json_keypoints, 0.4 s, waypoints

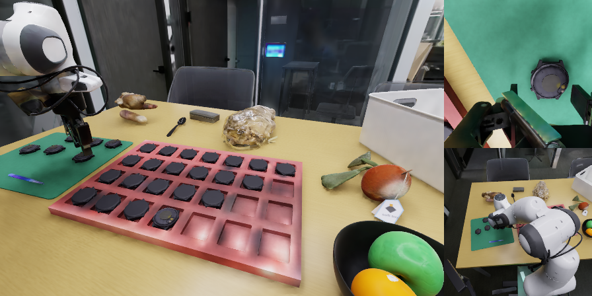R 464 269 40, 1 5 -100, 25 97 5, 59. Camera 156 -345 330, 78 41 -47, 46 -89 -2
{"arm": {"points": [463.4, 263.9, 160.0, 454.3, 230.9, 38.3, 474.6, 307.7, 41.9]}}

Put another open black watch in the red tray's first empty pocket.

{"arm": {"points": [462.8, 280.5, 153.3, 452.4, 242.0, 33.2, 472.4, 319.6, 33.3]}}
